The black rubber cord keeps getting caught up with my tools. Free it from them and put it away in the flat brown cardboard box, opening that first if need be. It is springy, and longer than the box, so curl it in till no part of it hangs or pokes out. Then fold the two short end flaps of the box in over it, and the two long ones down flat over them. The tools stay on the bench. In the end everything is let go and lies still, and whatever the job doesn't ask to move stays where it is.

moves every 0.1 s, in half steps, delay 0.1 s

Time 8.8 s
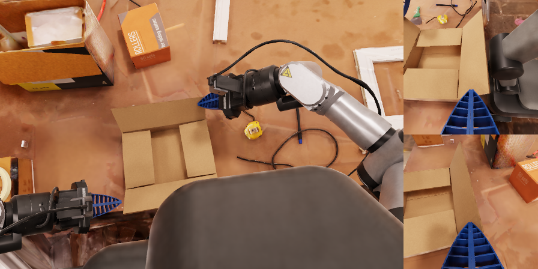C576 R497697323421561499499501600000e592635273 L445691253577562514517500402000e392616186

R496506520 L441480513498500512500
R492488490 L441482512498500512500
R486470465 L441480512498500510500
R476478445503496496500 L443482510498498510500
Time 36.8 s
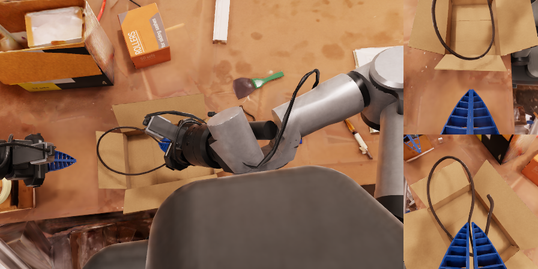C576 R474683291442578521538504593005e575608295 L416687279559580510518500402000e384608211

R502552490497500504497e522572467 L514510503
R496562497501500508497e529590452 L513518504502502500500e501504508
R503552492497504506497 L512514502e501500508
R505550495498498502497 L508510501
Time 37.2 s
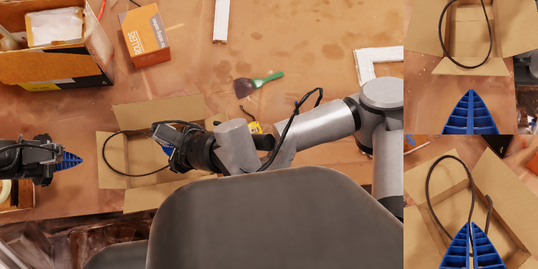C576 R474694291440577522538504592005e579621289 L419690279559580510517500401000e384610212

R504560501500494502497 L508512503
R508550499e516544466 L506510501
R518528503496488491497e507502497 L504512501
R524516513491478484497 L506518503
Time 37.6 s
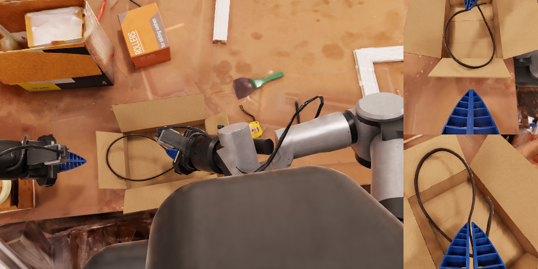C576 R475703290439577518534505594005e580626286 L420692279559580510516500401000e385611212

R532510534494472479497 L508522503
R536510537496472477497 L506520503
R532508536496472477497 L504520503
R532508534496474477497 L506520501
